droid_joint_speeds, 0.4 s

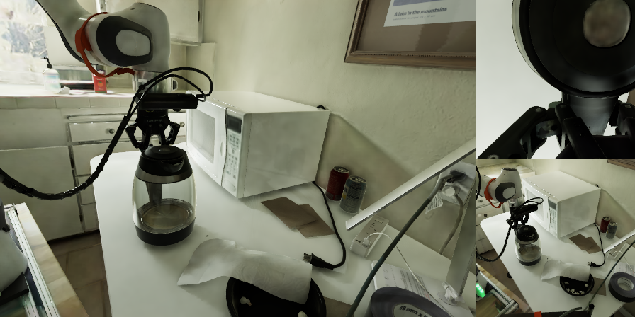R joints 9 -22 -6 -161 -4 139 -72, 360 20 195, -1 0 -100, -98 21 1, 37. Camera 46 -537 444, 71 60 -36, 67 -74 9

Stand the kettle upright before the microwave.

[0.00, 0.00, 0.01, 0.01, 0.00, -0.01, 0.00, 1.00]
